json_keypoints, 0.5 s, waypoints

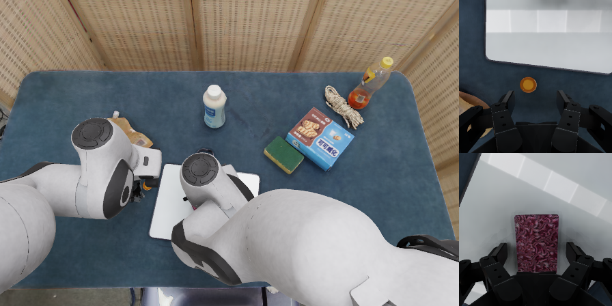R 399 36 21, 0 0 -100, -90 -44 0, 78. L 446 221 69, 0 0 -100, -100 -1 0, 55. Camera 231 -4 852, 37 -3 -93, 1 -100 3
{"right": {"points": [399.4, 36.1, 141.2, 443.3, 57.5, 21.1, 355.4, 14.3, 21.2]}, "left": {"points": [445.8, 221.4, 189.0, 408.4, 220.6, 69.0, 483.0, 221.3, 69.0]}}

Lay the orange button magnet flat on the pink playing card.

{"right": {"points": [398.5, 35.2, 141.2, 442.0, 56.3, 21.0, 354.4, 13.3, 21.3]}, "left": {"points": [458.6, 216.1, 156.7, 420.9, 216.2, 36.7, 495.9, 217.2, 36.7]}}
